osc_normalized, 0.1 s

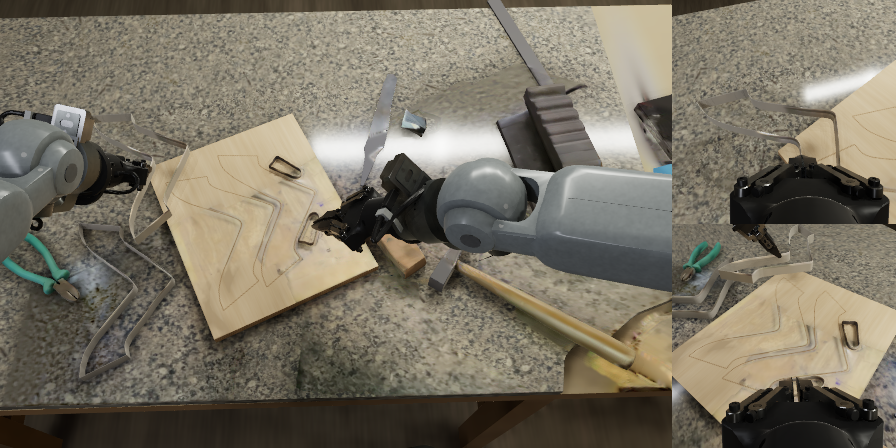R 535 -27 73, 41 56 -72, 81 -59 -1, 7. L 689 217 63, 52 -24 -82, -42 -91 1, 2. Camera 119 26 856, 46 -9 -88, -19 -98 0

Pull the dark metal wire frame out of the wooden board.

[0.096, 0.017, 0.006, -0.016, 0.014, -0.008, 0.61, 0.078, 0.164, -0.005, -0.003, 0.003, 0.017, 1.00]
